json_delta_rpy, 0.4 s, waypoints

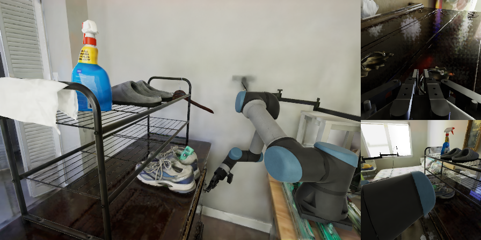R 443 -275 -254, 39 81 -44, -4 50 87, 9. Camera 308 691 447, 33 -91 -26, -94 -35 5

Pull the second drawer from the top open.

{"arm": {"position": {"x": -33.8, "y": 0.4, "z": 0.0}, "rotation": {"roll": -0.1, "pitch": 0.4, "yaw": 0.5}, "grip": 0.00}}
